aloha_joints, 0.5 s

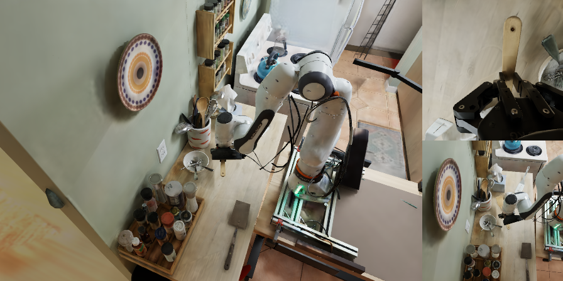R joints -14 5 21 -152 -20 158 90, 419 53 88, 2 -9 -100, 91 41 -2, 23. Camera 134 843 1193, 27 -60 -75, -91 -42 0
[-0.248, 0.094, 0.367, -2.653, -0.341, 2.751, 1.565, 0.26]

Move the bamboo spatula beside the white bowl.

[-0.121, 0.168, 0.413, -2.763, -0.363, 2.917, 1.773, 0.00]
